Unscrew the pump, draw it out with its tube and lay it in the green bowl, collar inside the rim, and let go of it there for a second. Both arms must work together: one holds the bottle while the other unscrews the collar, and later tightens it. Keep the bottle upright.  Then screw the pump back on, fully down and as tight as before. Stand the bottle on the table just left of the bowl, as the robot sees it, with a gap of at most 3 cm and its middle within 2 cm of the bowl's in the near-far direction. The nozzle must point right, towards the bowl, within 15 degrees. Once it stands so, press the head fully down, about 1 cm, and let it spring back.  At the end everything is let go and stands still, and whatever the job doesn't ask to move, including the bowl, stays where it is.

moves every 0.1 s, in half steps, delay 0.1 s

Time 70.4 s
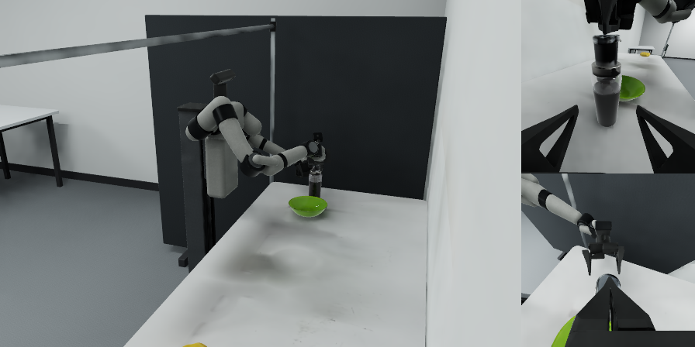C520 R567664768498551586600496505000e495636672 L564689780512510401401500488089e477650841

R492544484496502506500
R492542484494502506500
R492538484494502506500
R492536484494504506500
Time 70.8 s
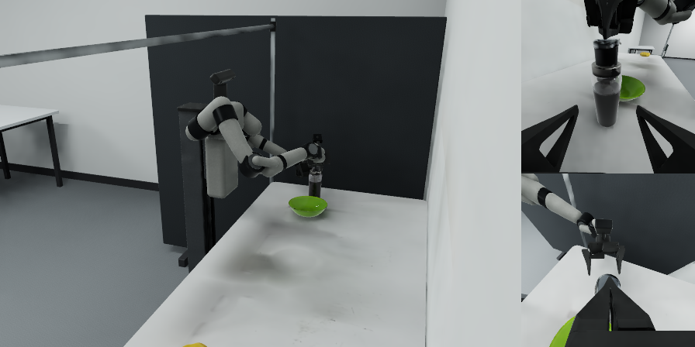C520 R567666768498550586600495505000e495637672 L564689780512510401401500488089e477650841

R492536484494504508500
R492536484494502508500
R491536482493502509500
R491536482493502509500
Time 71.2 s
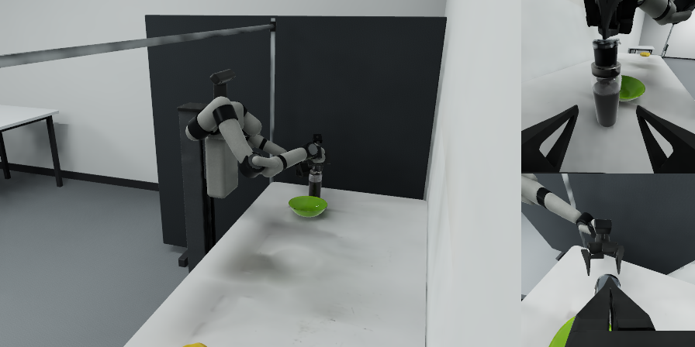C520 R567666768499550586600494505000e495637672 L564689780512510401401500488089e477650841

R491536482493502509500
R491536482493502509500
R493518486493502509500
R496498489493502509500
R495480493494502506500
R499464498
R501454496499500503540
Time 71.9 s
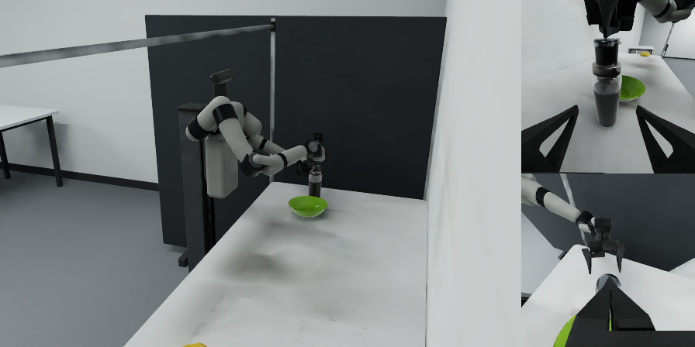C520 R567665767498553585600498504000e495635671 L564689780512510401401500488089e477650841

R501448491501500502540
R502440463500500500540
R499444439498500501540
R505452418496502501540
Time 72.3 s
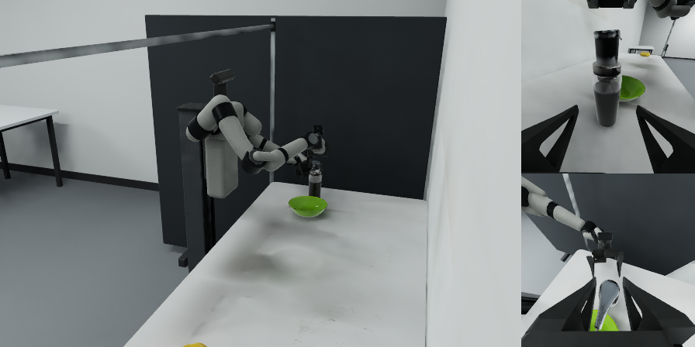C520 R566654765497552585600498505049e496631669 L564689780512510401401500488089e477650841

R504458416497502503534
R501468436499502503518
R500476453499502503506
R495488474
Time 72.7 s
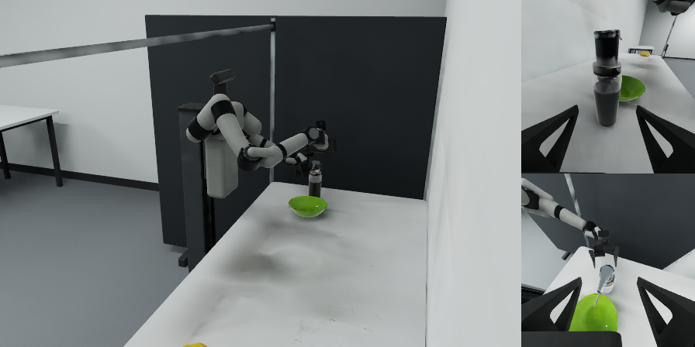C520 R568647753498553585600498503089e493627663 L564689780512510401401500488089e477650841

R495494487
R497494491
R499494490
R499496490
R499496490
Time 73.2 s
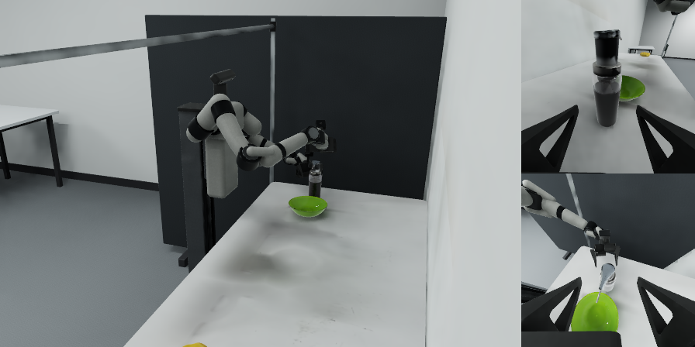C520 R567646751497553585600499504089e492626662 L564689780512510401401500488089e477650841

R499498492
R499498496
hold
hold
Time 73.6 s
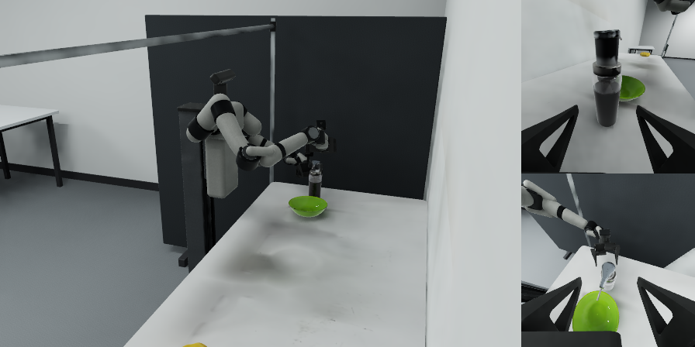C520 R567646750497553585600500504089e492626661 L564689780512510401401500488089e477650841

hold
hold
hold
hold
